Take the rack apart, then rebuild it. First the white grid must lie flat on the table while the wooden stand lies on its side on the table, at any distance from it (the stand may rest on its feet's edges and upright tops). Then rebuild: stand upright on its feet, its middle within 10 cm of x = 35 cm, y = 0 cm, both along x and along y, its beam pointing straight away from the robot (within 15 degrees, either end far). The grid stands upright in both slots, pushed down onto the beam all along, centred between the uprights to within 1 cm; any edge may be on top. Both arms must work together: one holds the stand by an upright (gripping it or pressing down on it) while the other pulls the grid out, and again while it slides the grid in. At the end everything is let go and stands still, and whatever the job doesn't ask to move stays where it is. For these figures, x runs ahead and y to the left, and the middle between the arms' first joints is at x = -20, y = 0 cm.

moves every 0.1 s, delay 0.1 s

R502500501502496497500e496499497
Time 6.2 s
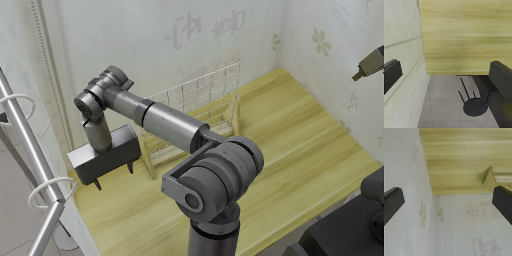C555 R626736457482595526414498449080e683626382 L449737371501600501586499551080e515646331

R504500501508486488500e484498487 L504500501
R508500503515474477500e470497477 L504500501
R510499503518465468500e459499467 L502500500
R508496503519460462500e453502461
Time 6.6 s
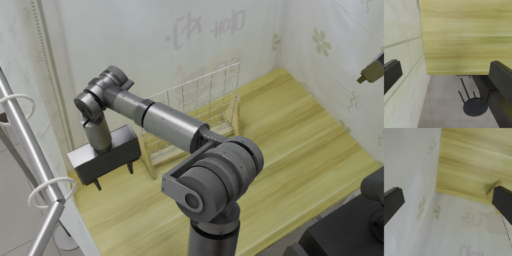C555 R629736459495593537434525429080e676626377 L449737371501600501586499551080e515646331

R504493503517459460500e452506460
R500493501514463462500e456509463
R498494500510471469500e465510469
R497497498506483480500e477507480
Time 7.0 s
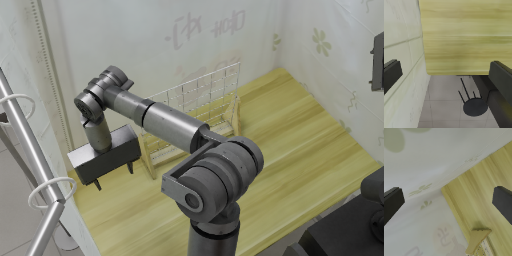C555 R631734461515577562511561422080e659628363 L449737371501600501586499551080e515646331

R498498499503494492500e489504491
R499500498
hold
hold
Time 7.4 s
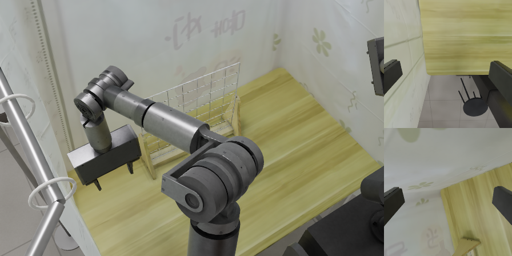C555 R630733461517574565519562424080e654629360 L449737371501600501586499551080e515646331

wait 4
R497503503498498493500 L512514501500493496500
R494507506496495487500 L524529501499486493500
R488513508492492480500 L534544503499480490500
R487516508490491475500e472506554 L540552506499475488500
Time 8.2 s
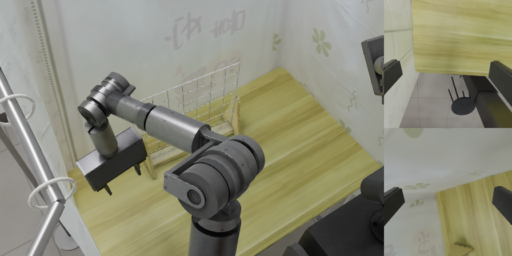C555 R629735462527574562535552423080e648630368 L458748372510599503574490567080e516648333

R482521509489490473500e466512560 L542555510501471488500e494505506
R480523508487489472500 L542556514503468489500e491502502
R478526507486488471500 L541551521506468488500
R477527506486487471500 L535548525507468490500
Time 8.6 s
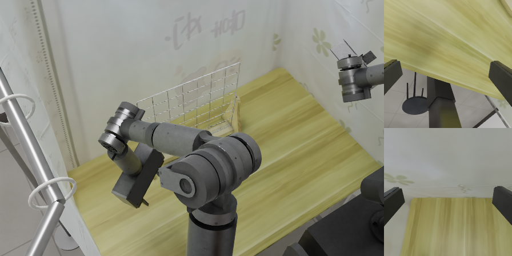C555 R622742466548568556563518425080e634637389 L475770380523596517532476591080e514650337

R477529503486486472500e462537553 L528543528508468491500e485503503
R477530502486486473500e466540552 L525538529509469491500e475499499
R475532500486484476500 L523529529509469489500
R473530499488481479500 L519525526507470488500
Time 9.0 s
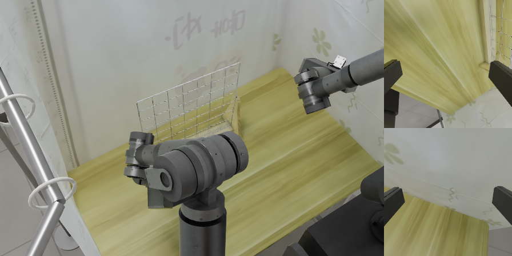C555 R613752468560556556577476441080e619651406 L485786393521589541483462591080e507653339

R470527497491477482500e479529517 L516524522504471486500e460507502
R468526497493474485500e486524517 L514524518502471484500e451509502
R467528495494471487500 L518524518502472480500
R467525495496469488500 L520527515501473478500
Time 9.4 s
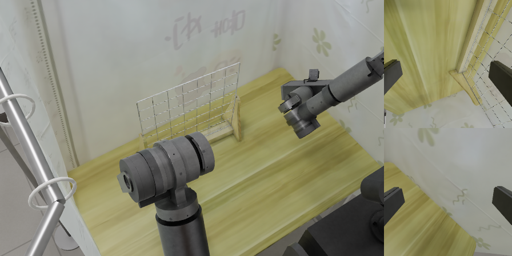C555 R599762468548550572585453477080e611661411 L491795403519581555438466571080e494658342

R469522495499468487488e491514504 L524528514502475476464
R472522496500468488488e493515511 L528529513503478475464e466540519
R474527493500470490495 L528528512505478475483e470547521
R474525494503471492500 L528525511508478475500
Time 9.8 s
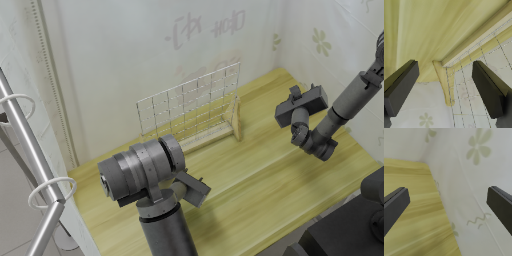C555 R585771467517544588577439516069e607667412 L501805411524569568409491541047e483673349

R468525491503472497500e490522510 L518523507509478480500
R464526487503474502500e492527519 L509521506509477483500
R460529483501479508500 L498516505509478488500
R455527482501481512500 L488513504509478492500
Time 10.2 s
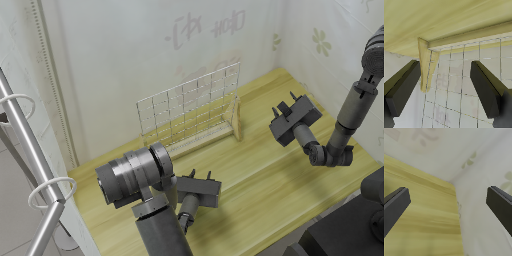C555 R569781462481540590569440541069e602677415 L505811415513551585401511509045e478694357

R449521482501485517500e487541514 L478506506510480496500e488542505
R447519484501490519500e489547519 L473503507510482499500e486538502
R450519488499495521500 L465498509511483502500
R450515490500497522500 L463494509511485505500
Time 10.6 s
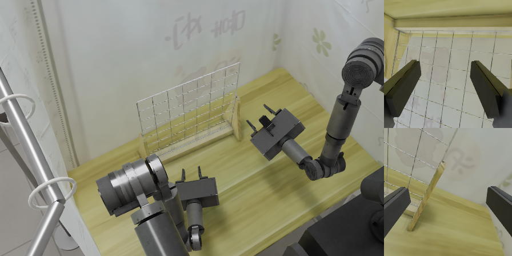C555 R546787456456528585576460552069e597694419 L493811419489535593402512484045e475709359

R455510494501499521500e492550508 L462490508511486507500
R460509496501500520500e496553511 L463488507511487508500
R471510502500503519500 L465488504510488508500e490521497
R476509502500504517500 L466488501509489508500e488519495
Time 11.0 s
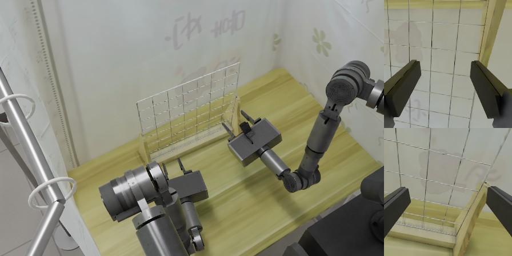C555 R530789455450513586584481552069e594710420 L479806422470519593405506468045e474716360

R481507502501504514500e500542503 L468490498507490507500
R487506503501504512500e503541505 L472491497506491507500
R495507503500503508500 L482494498504494505500
R498505501500502504500 L492498498501497503500
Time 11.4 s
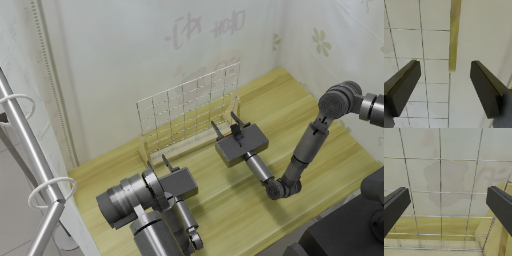C555 R522791456453501588588499547069e594726421 L466801422455505589411500455045e472722358

R499502500 L497499499
Re505507507
Re505506508
R502502502
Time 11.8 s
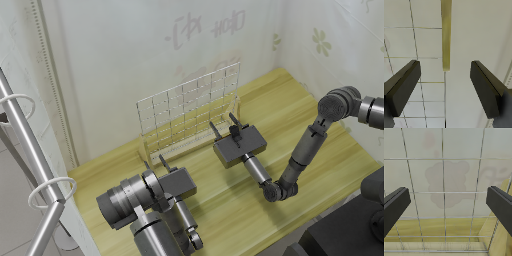C555 R522791456454500589589500546069e594729422 L465800422454504589411499454045e472723358

hold
hold
hold
hold
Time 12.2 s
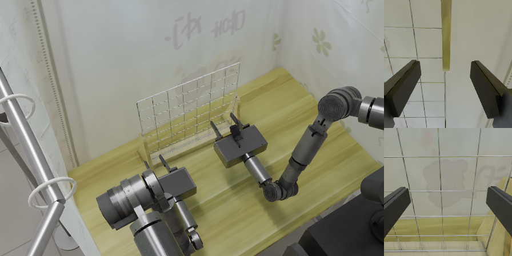C555 R522791456454500589589500546069e595730422 L465800422454504589411499454045e472723358

hold
hold
hold
R493500503 L497502505
R486499507 L494503510
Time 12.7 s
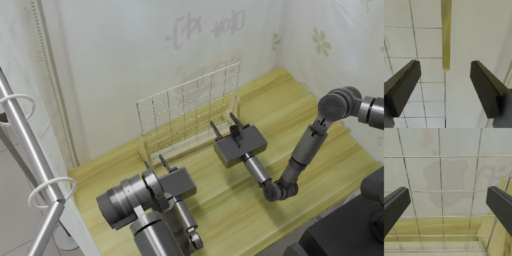C555 R522791457454500589589500546069e595730422 L465800422454504589411499454045e472723358

R476498511e503511502 L490504517
R469497514e503516501 L487506522
R475501516 L487504523
R481500518 L488502521
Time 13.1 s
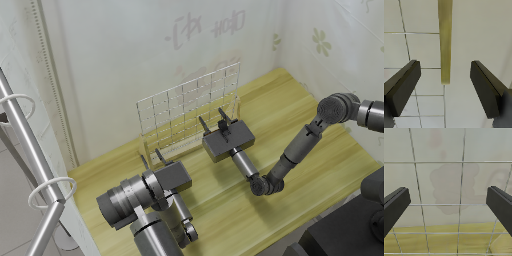C555 R510791463454500589589500546069e595734422 L460803431454504589411499454045e472723358

R488499514 L491500516
R493499511e506510507 L494500512
R497500505e506509508 L497500506
R502504503
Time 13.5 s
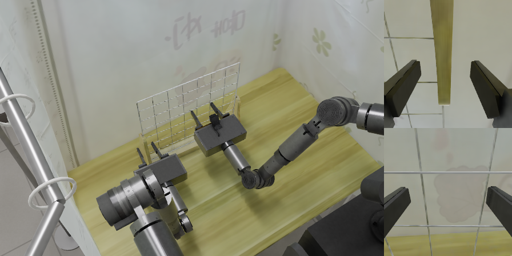C555 R506790467454500589589500546069e596737422 L457803436454504589411499454045e472724358

R501501501500500500466 L500500500501500499460
R500500500500500500466 L500500500501500500460
R500500500500500500484 L500500500500500500474
R500500500500500500484 L500500500500500500489
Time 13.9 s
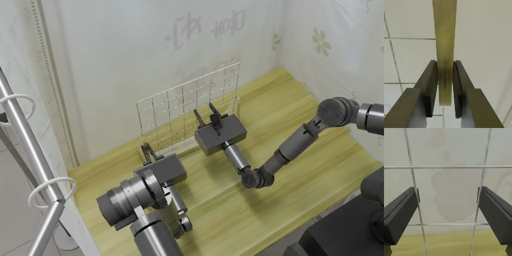C555 R506790467454500589589500546052e596737423 L457803436454504589411499454012e472724358

R500500500500500500484 L500500500500500500489
L500500500500500500489
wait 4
R500494500
R500487500
R500469500
R500455501e506468516
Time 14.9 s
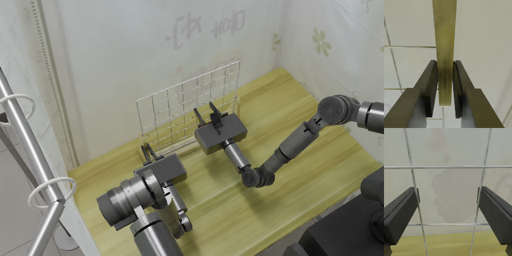C555 R507786467454501589589500546052e597732425 L457803436454504589411499454012e472724358

R499444502e508462518
R500441503
R500438502
R500438501
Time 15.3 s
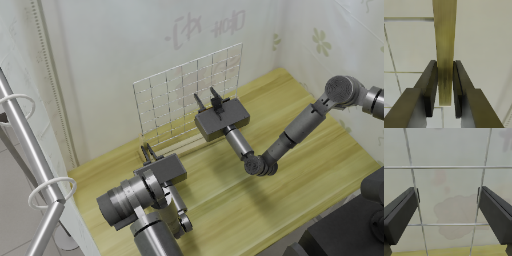C555 R507763467454501589589499546052e599717430 L457803436454504589411499454012e472724358

R499439501 L500499500
R499439501 L500498500
R500453501 L500493500
R500468501 L500488500
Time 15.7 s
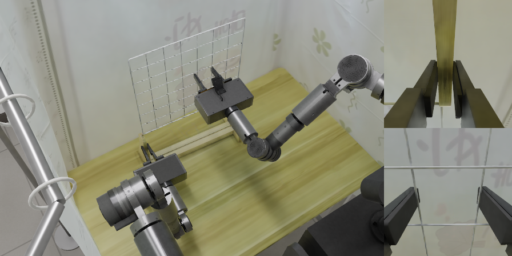C555 R506743467454500589589499546052e602703432 L457803436454504589411499454012e472724358

R500485501 L500490500
R500495501e504504506 L499495500
Re503507506
R501502501
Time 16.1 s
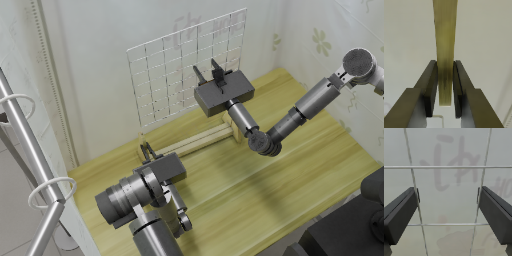C555 R506737467454500589589499546052e603699433 L457800436454504589411498454012e471721358

hold
hold
hold
hold
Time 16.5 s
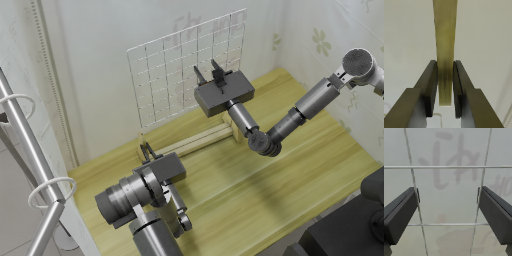C555 R506737468454500589589500546052e604698433 L457800436454504589411498454012e471721358

hold
R500498499501498500490e502495500
R500492495502495501490e504482498
R502485494504491501490e508466494
R508481496505489501490e513452490
R521480505505490500490e518442485
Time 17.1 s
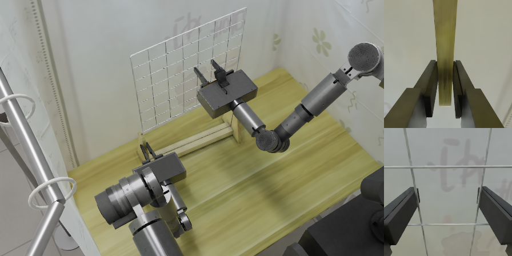C555 R507734465445497584584500555052e606690431 L457800436454504589411498454012e471721358

R537482518504493497490e523436479
R556482533503498496490e528434474
R573479545500503496490e532437469
R586476551498508497490e535442467
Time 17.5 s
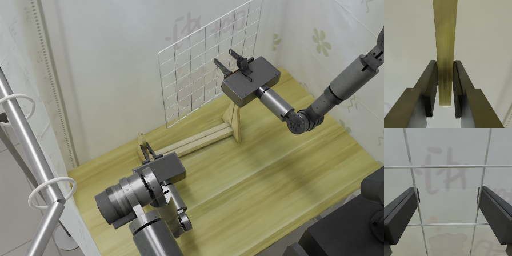C555 R524731474439499579579497561052e615666423 L457800436454504589411498454012e471721358

R593471551498512500490e534451467
R588472543498514502490e530461469
R572476531498512503490e524472475
R545483517499507502490e516483484
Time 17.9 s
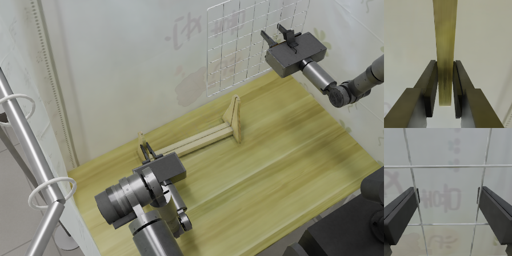C555 R563722494454504589589502546052e628648411 L457800436454504589411498454012e471721358

R519491507500503500490e507492493
R504497502
hold
hold
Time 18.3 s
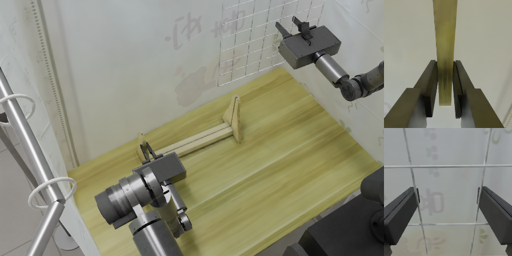C555 R568719495456504590590502544052e631644408 L457800436454504589411498454012e473718359

hold
L503498501498502498490e504490502
L507492502494504495490e515465505
L506481497489503493490e530438506
L497472485485500493490e542421501
L484467472485496495490e548419494
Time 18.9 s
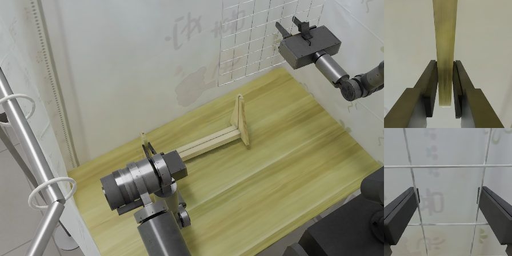C555 R568719495456504590590502544052e631644408 L459798433458521588410502456012e479704359

L476464466489492498490e545433489
L480472474493493500490e532458490
L491485490498497501490e515481495
L498494499
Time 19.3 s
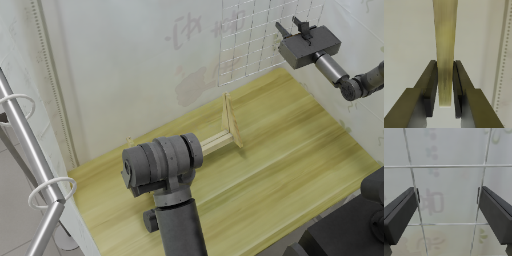C555 R568719495456504590590502544052e631644408 L450786422451534580415499448012e494681357

hold
hold
hold
R504503502499502498490 L501500500498500499490
R507505505498503496490 L501500499496500498490
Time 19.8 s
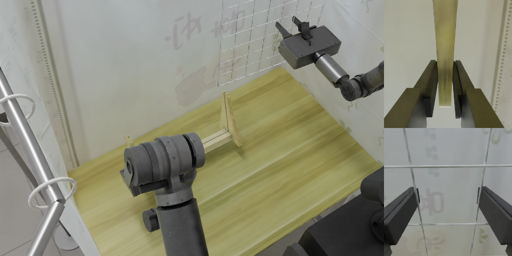C555 R569720496458505591591501542052e631644407 L450787421451536579415499448012e493679356

R514508509495505493490 L501499497494500496490e476482485
R521511513493507490490e514492500 L503501496491500494490e471477480
R523514512491507489490e516491500 L502502494490499492490
R523519510488507489490 L504501494489500492490
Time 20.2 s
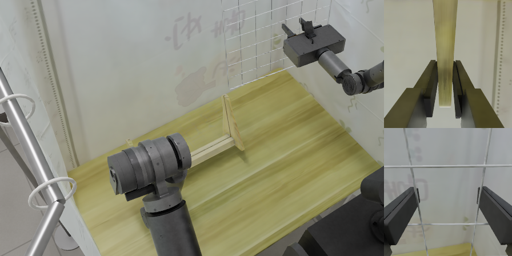C555 R577727500468521592593491535052e635641406 L452789419454549574415498448012e487672350

R520522505486505489490 L505502494487500491490
R516525500485502489490 L505503493486500491490
R512532495483500490490 L505504492485500491490
R508538492482499491490 L506507490484500490490
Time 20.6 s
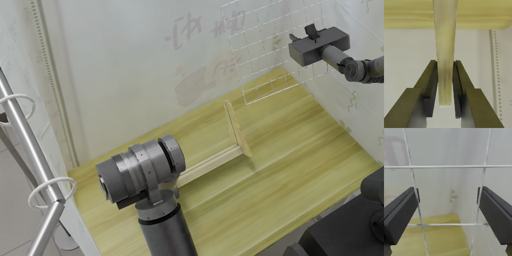C555 R584738500476544587593484534052e638639404 L454792415461568562414498448012e485664344

R504545489481497492490e498504509 L508509489484500490490
R503551487481497493490e493508512 L509511488483500490490
R505559487480498493490 L510514486483500489490
R507563488480499492490 L511516484483501489490
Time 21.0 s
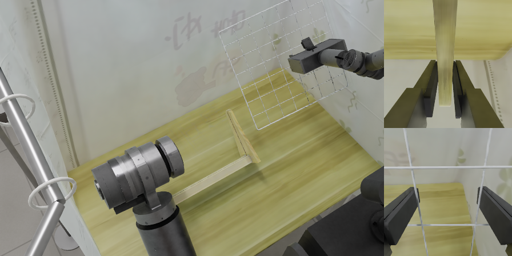C555 R586758495480569569589484542052e635642406 L457798409473587542415499448012e484660341

R510565489481500492490 L511519482483501489490
R512567491481500491490 L512522480483500489490
R512568493481500491490 L513525479483500490490
R511566495483500492490 L514527479483501490490
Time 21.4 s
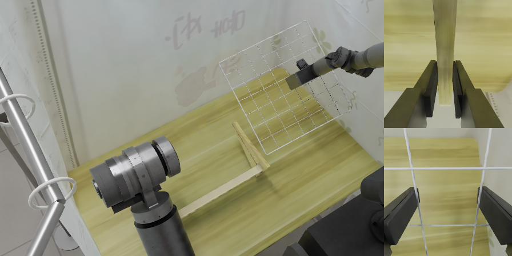C555 R590785489488589545588488546052e618655408 L463806402488597519415500448012e483664343

R511566494483500493490e485544540 L514529478483501490490
R510566493483500494490e495544547 L513530478484501490490
R509563492483500496490 L513529479485501491490
R508560490485499496490 L512528480486501492490
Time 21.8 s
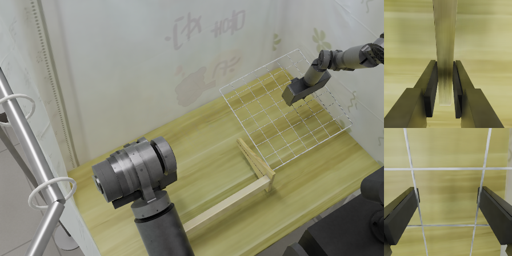C555 R593811486496598521587492549052e610673421 L468817393503600495415500447012e480676350

R508553489487499497490 L511525482488501493490
R507547488488498498490e508537533 L510522484490501493490
R506537491491499499490e510528527 L508518489493501495490e491524506
R503530493494500499490 L505515492495501496490
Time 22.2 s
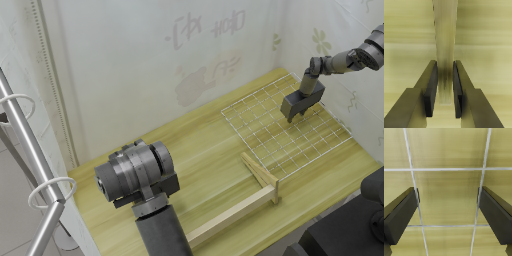C555 R597832482500600502586499552052e610690434 L471828385512597478415499448012e478689356

R502523496 L503510495497501497490
R501518498e505512510 L502506498
R500511499e506505509 L502502499
R499505500
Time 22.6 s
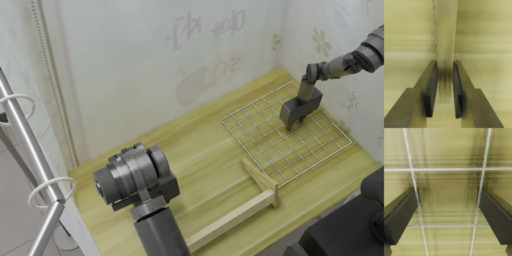C555 R597840480501600499585499552052e612696438 L472831384514596476415499447012e476694357

R500502500500500501516 L501499499500501500519
R500501500500500501516 L501499499500501500519
R500500500500500500507 L501499499500500500509
L500499499
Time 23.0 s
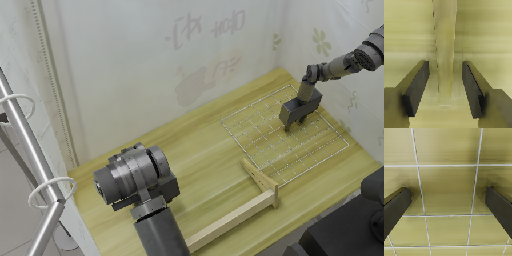C555 R597840481500600500585500552067e613697439 L472831384514596476415499448030e476694357

hold
hold
R500496500 L500500500497500498500
R500491500 L500500500495500497500
R497489499500510500500 L500502500493500496500
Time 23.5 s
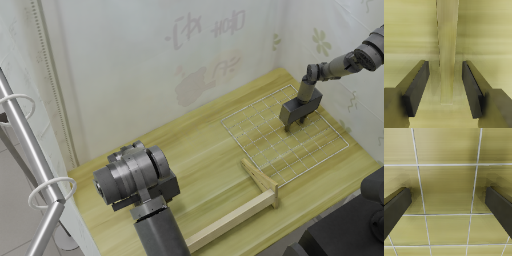C555 R597839481500600500585500552067e612696438 L473830384517595473415500448030e476697357

R495490498500520500500 L501502499491500494500
R493493496500528500500 L500503500491500494500
R492497495501534500500 L499504500491500495500
R491499494501535499500e492500491 L499504500494500497500
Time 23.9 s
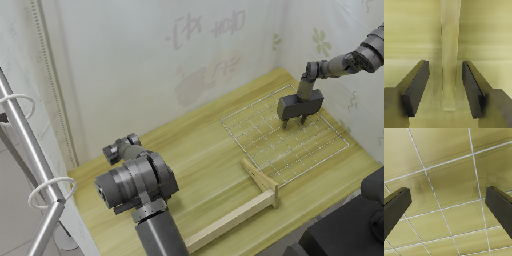C555 R594836479500600500599500512067e609695435 L473830384524588460415500448030e475706359

R491499494500535499500e494500493 L500504500
R489498494500535501500
R491498495500535500500
R491499494500535499500
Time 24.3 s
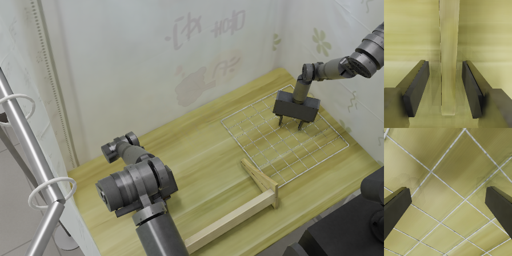C555 R591835477500600500593500464067e606695431 L473831384525587458414500448030e475711360

R491500495500534499500e495501494 Le495501498
R491503494500531500500e499501500 Le495501498
R492505495500528501500
R495505496500519500500
